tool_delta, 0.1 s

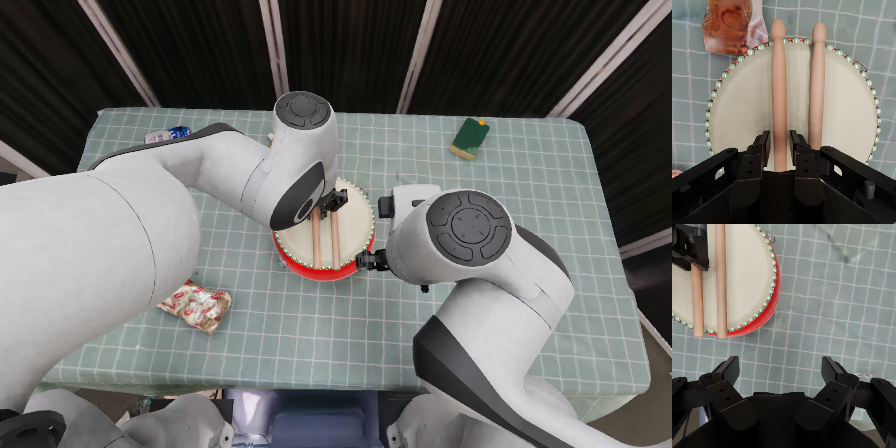R 111 613 166, -2 99 17, 100 1 6, 85. L -36 697 296, 0 100 0, 100 0 6, 22. Camera 855, 1 93 36, 100 -1 0

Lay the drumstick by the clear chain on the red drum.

R500500500500500500501 L499500497500500500503
